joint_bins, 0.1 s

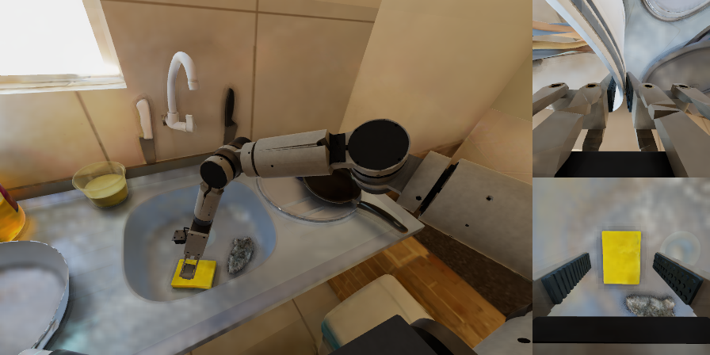R joints 11 112 136 33 -46 53 -22, 491 1 -51, 11 24 -96, 92 -40 0, 76. L joints -113 26 106 -69 58 -66 2, 508 775 190, 49 12 -86, -40 91 -10, 11. Base. Head -24 39. Camera 160 -20 484, 69 -35 -63, -39 -92 8

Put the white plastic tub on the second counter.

121 128 125 128 126 122 128 255 126 125 131 125 131 131 126 0 128 128 128 128 127
